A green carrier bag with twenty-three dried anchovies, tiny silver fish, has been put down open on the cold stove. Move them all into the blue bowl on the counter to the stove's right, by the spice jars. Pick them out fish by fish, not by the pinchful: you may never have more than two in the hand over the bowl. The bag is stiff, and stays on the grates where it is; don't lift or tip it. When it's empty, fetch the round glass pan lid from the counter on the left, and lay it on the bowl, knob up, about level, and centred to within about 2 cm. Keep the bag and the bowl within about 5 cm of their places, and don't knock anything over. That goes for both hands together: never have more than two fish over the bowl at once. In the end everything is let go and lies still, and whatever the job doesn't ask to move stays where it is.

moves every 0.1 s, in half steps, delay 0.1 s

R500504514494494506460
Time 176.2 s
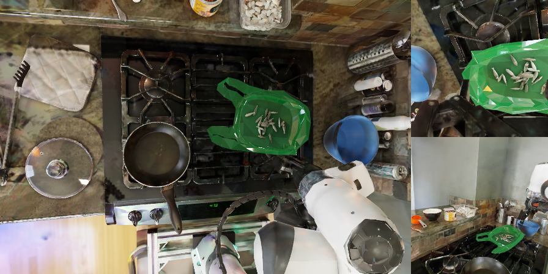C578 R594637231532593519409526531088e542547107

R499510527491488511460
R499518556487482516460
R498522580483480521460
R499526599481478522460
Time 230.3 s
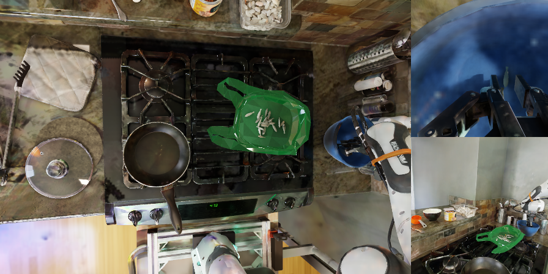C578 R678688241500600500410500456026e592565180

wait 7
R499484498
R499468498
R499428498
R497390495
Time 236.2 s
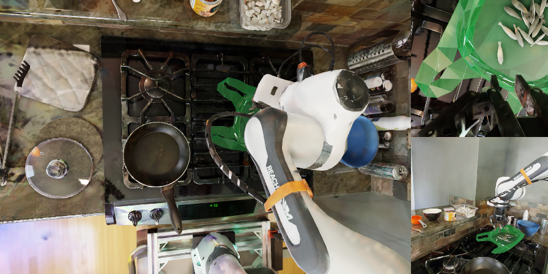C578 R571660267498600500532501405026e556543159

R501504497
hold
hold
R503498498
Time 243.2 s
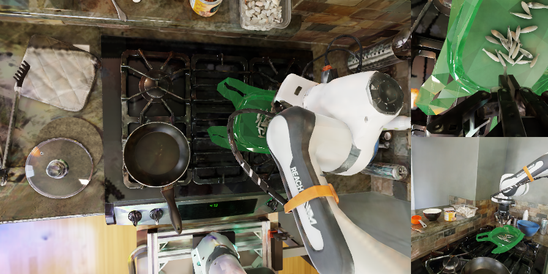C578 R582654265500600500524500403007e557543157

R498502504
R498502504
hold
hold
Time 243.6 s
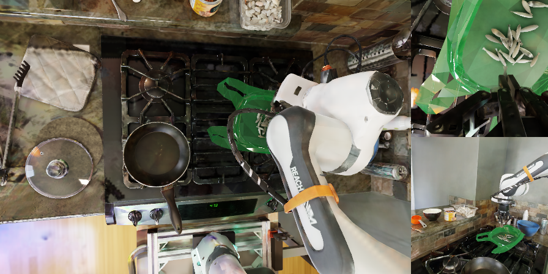C578 R582654265500600500525500403006e557543157

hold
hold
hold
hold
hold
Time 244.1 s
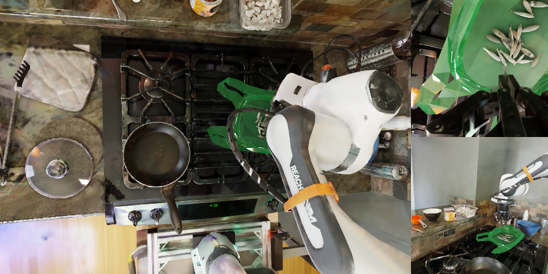C578 R582654266500600500525500403006e557543158

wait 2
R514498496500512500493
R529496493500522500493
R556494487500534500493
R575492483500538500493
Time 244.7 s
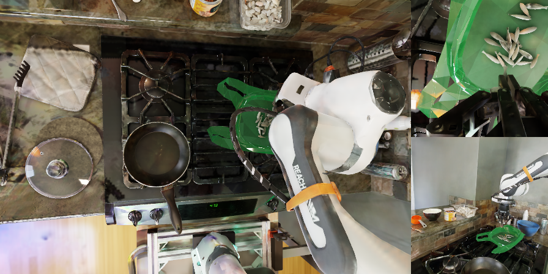C578 R584654266500600500519500402006e558543158

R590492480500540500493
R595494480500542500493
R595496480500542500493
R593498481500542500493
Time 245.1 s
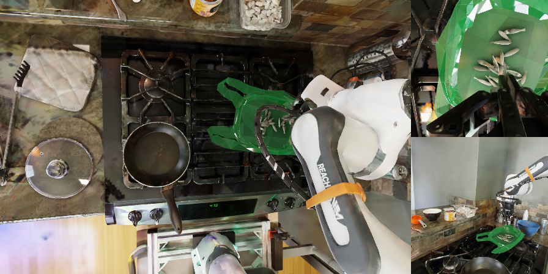C578 R597653263500600500500500400006e560543157

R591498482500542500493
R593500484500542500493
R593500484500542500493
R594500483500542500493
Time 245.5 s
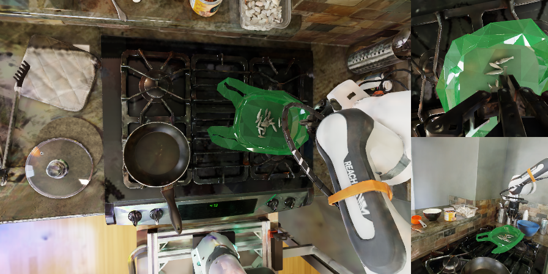C578 R612653259500600500480500402006e562544158

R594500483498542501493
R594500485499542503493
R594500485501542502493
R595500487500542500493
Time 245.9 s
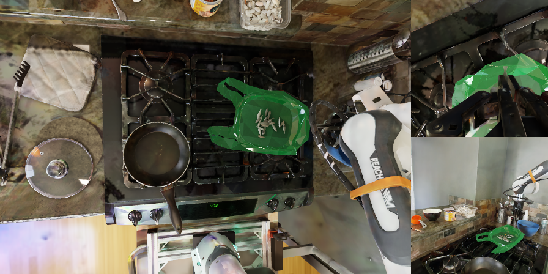C578 R626652256500600500461500408006e566545161

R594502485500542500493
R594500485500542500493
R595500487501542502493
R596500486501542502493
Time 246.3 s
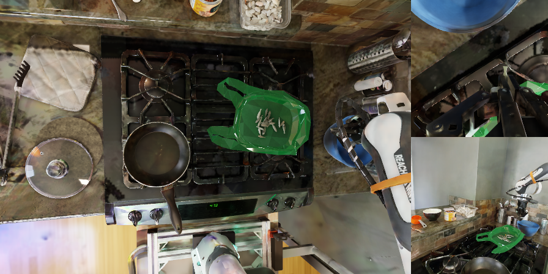C578 R640652253501600500443500418006e570547164

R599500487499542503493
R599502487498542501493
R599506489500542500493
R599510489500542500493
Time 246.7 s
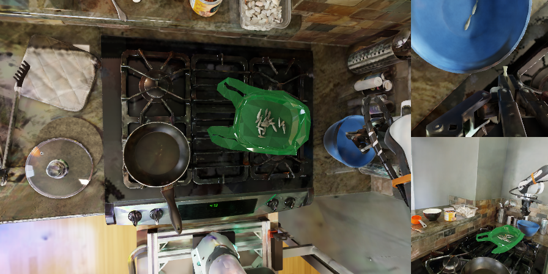C578 R655652250500600500428500430006e575550167

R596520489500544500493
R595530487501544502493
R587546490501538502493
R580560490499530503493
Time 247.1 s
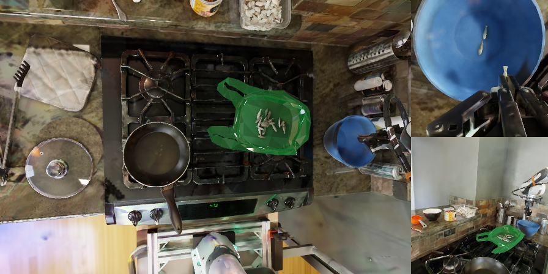C578 R668655247500600500416500446006e581554171

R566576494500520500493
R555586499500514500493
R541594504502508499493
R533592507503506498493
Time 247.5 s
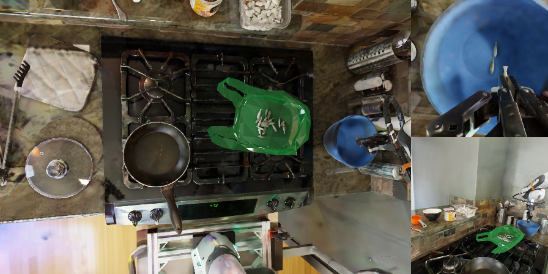C578 R676665245498600498411498454006e588559176

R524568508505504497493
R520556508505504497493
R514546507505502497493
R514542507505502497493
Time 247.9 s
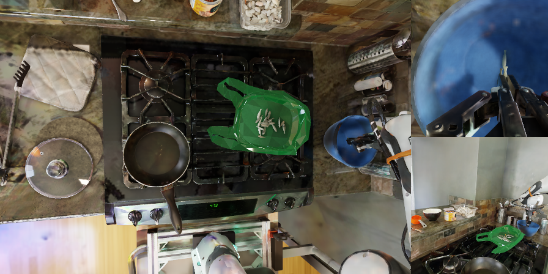C578 R678677245499600497411497455006e591564180

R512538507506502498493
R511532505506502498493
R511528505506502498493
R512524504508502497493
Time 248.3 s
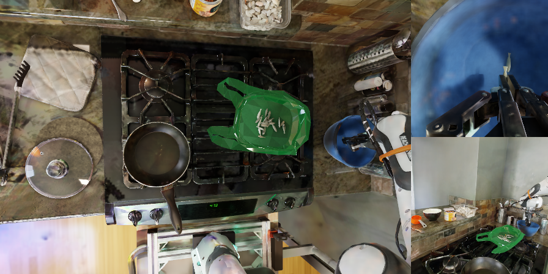C578 R678682245499600497411497455006e592566181

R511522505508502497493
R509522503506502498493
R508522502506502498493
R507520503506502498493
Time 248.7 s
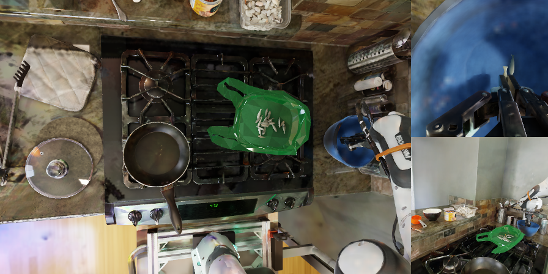C578 R678685245499600497410498456006e593567182

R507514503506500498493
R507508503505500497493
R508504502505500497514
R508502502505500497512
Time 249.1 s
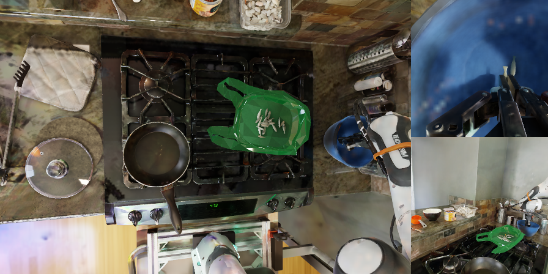C578 R678687246499600497410497456007e594568182

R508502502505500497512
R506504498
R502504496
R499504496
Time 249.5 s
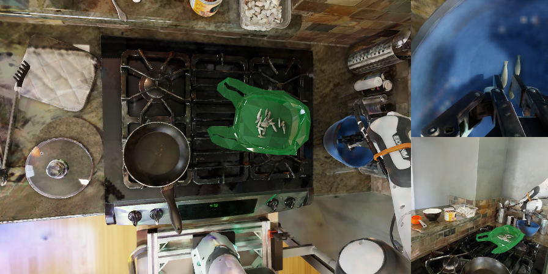C578 R680687246500600499410499456019e594568182

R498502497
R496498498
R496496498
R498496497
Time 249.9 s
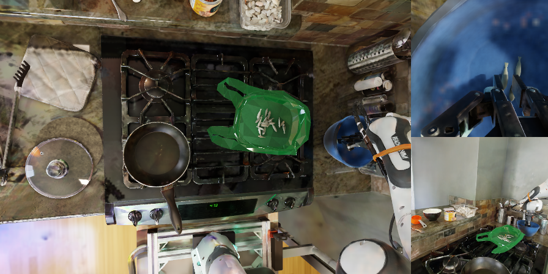C578 R679688246500600500410500456019e594568182

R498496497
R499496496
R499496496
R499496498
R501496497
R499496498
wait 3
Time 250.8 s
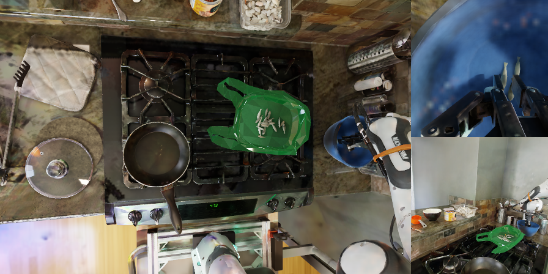C578 R679687246500600500410500456019e594567181

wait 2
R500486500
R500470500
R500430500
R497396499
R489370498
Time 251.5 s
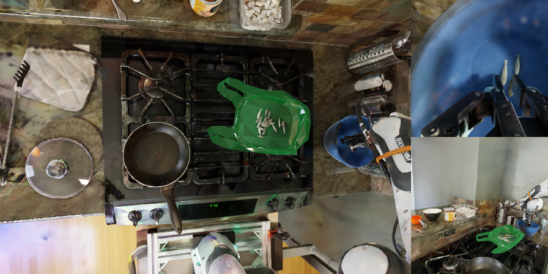C578 R680683246501600500411501455019e593566180

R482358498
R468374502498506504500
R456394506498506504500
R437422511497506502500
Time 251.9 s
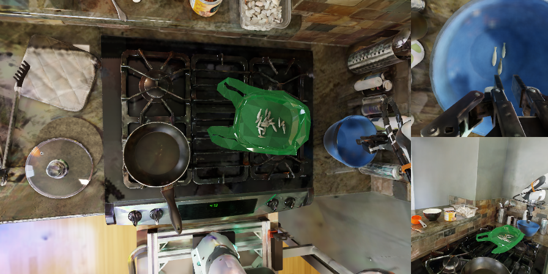C578 R677663246501600501411501455019e588559174

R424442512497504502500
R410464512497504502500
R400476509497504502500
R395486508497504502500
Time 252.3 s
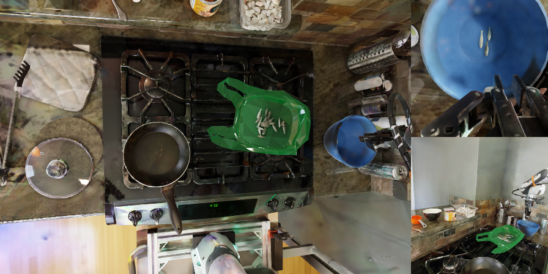C578 R668653249501600501411501455019e582554171

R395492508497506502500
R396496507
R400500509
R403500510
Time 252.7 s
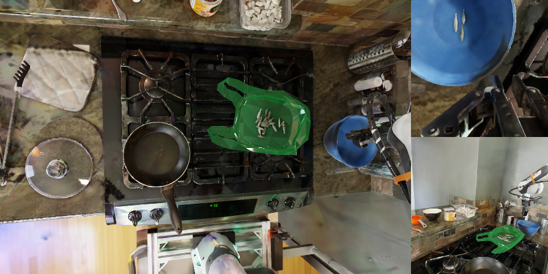C578 R652652251499600499410499456019e575550167

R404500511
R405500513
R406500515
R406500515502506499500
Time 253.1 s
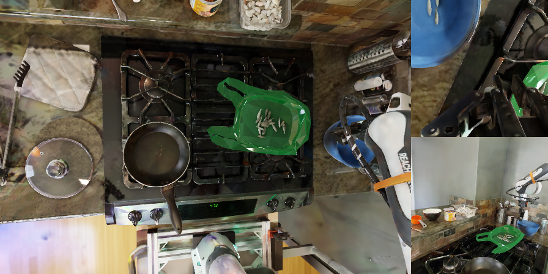C578 R637653253499600499410499456019e570547163

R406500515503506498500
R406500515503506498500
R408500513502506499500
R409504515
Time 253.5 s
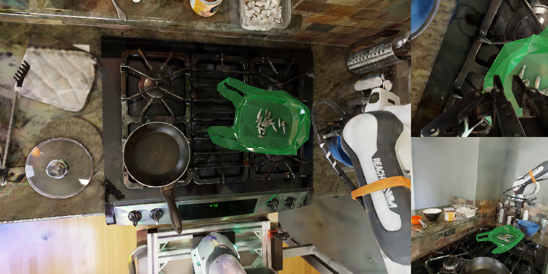C578 R622653256499600499410499457019e565545160

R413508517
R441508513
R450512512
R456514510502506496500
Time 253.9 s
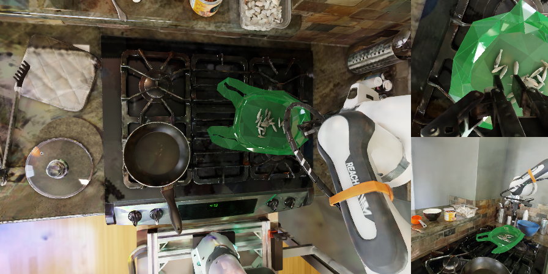C578 R609655257499600499410498457019e562544158

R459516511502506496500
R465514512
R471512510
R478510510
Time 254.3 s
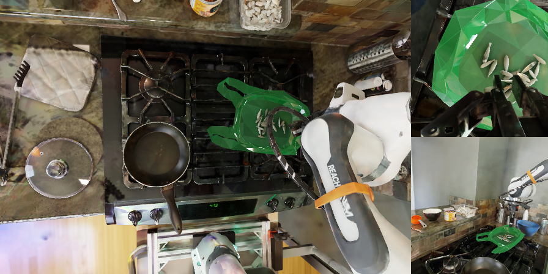C578 R603657258500600499410499457019e561543157

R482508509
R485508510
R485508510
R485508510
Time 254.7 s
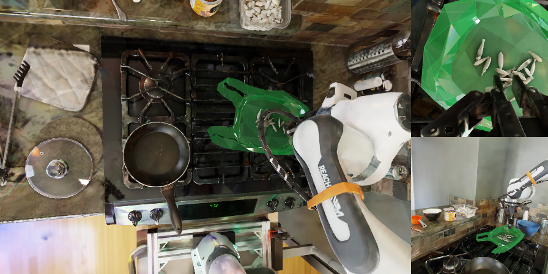C578 R600659258500600499409499458019e560543158

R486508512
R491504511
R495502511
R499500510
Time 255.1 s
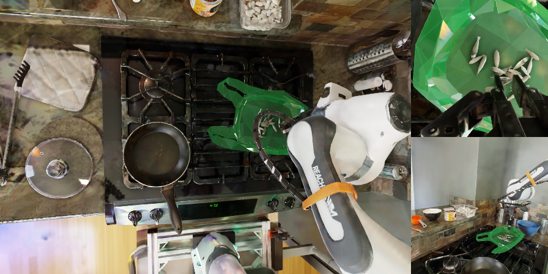C578 R598660259500600499409500458019e560543158

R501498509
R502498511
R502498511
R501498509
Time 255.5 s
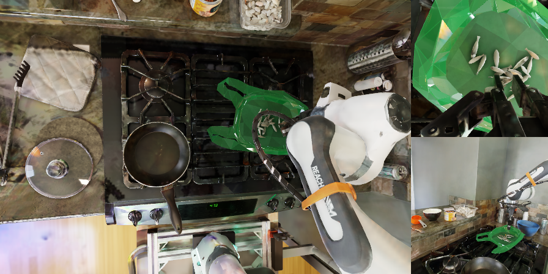C578 R598661259500600500409500458019e560543158

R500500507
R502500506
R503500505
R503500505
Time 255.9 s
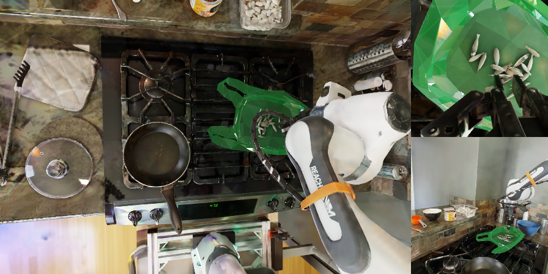C578 R597660259500600500409500459019e560543158

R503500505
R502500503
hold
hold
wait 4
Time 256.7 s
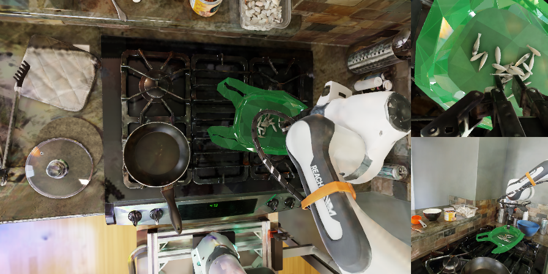C578 R598660260501600500409501459019e560543158

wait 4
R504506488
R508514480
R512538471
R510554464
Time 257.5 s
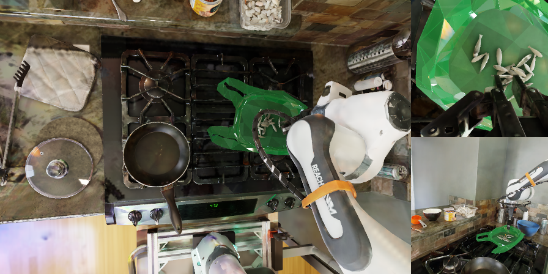C578 R599661259500600500408500460019e560544159

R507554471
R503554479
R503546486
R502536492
